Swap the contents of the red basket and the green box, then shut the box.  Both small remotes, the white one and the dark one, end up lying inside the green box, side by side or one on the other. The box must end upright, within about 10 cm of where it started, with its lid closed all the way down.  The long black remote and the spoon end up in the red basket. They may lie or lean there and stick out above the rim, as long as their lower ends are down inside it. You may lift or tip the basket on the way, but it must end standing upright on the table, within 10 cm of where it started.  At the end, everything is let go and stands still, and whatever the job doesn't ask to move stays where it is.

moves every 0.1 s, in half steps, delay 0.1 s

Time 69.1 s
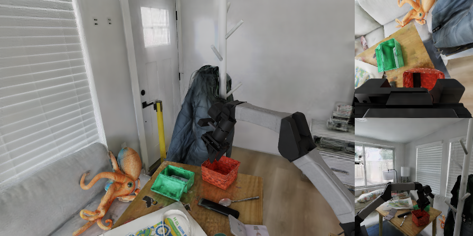C521 R530632445455588512567525570043

hold
R500528496500496500500
R500556492498492502500
R499576490498492502500
R496564496504492506500
R485536515515494511500
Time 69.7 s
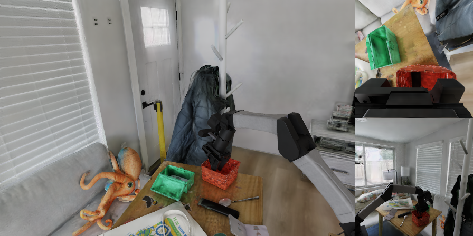C521 R532648440460591502567528569043

R480520525519494515500
R480508525519496515500
R481506523517496513500
R485502519515498511500
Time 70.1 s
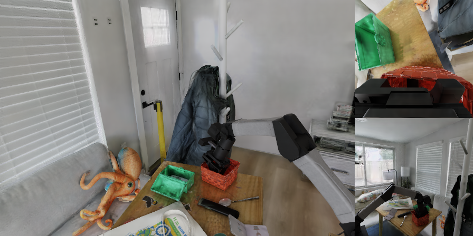C521 R532654441458591504566527570043

R487508517515498511500
R489514515513498509500
R489522517512498507500
R489522515510498507500
